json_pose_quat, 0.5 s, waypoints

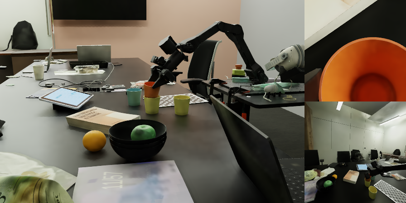R 582 82 136, 72 9 -69, 13 -99 0, 75. Camera 839 1375 400, -19 -95 -25, -98 20 0
{"arm": {"position": [0.582, 0.082, 0.136], "rotation": [0.026, -0.917, -0.060, -0.392], "gripper": 0.075}}

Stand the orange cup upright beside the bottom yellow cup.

{"arm": {"position": [0.582, 0.088, 0.171], "rotation": [0.028, -0.917, -0.067, -0.392], "gripper": 0.070}}
